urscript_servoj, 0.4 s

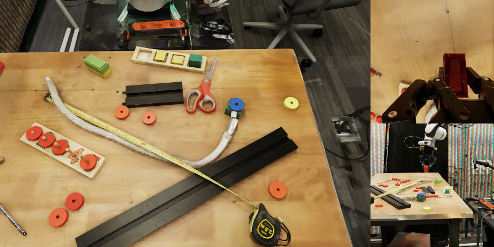R joints -32 14 -7 -115 17 128 -125, 495 -339 99, 14 14 -98, -96 25 -10, 32. Camera 892 125 541, -46 1 -89, 3 100 -1
servoj([-0.5527, 0.2490, -0.1224, -2.0052, 0.2963, 2.2395, -2.1887])
rq_move(155)

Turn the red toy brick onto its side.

servoj([-0.8389, 0.5243, -0.1033, -1.7061, 0.7088, 1.7905, -2.4111])
rq_move(254)
